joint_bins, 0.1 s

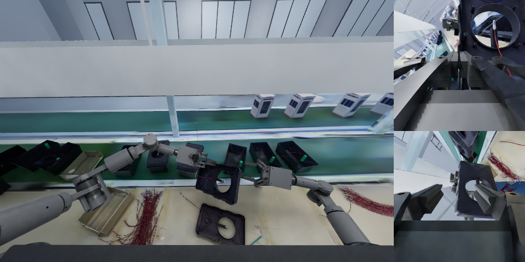R joints 89 -79 -66 -77 110 85 43, 477 -239 330, 25 97 -1, -74 19 -65, 60. L joints 45 85 -51 -67 -99 49 102, 533 -81 316, -12 -95 -29, -81 26 -53, 3. Torso joints 147. Base. Camera 105 1 901, 77 1 -64, 0 -100 -1

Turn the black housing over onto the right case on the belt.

133 128 122 130 127 134 128 205 128 132 114 141 117 136 152 0 128 128 128 128
